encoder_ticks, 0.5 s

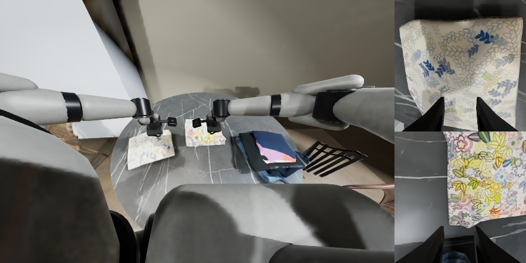R joints -68 24 -80 -98 9 59 -40, 511 -21 161, 25 2 -97, 97 7 25, 29. L joints -75 61 -88 -105 19 42 -33, 476 275 177, 26 6 -96, -94 -23 -26, 29. Torso joints 665. Base. Camera 63 60 620, 69 0 -72, 0 -100 0
1275,2323,1137,932,2151,2720,1594,29,1198,2744,1050,853,2269,2530,1678,29,665,0,0,2048

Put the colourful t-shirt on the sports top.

1389,2271,1132,1016,2094,2705,1695,35,1198,2744,1050,853,2269,2530,1678,30,665,0,0,2048
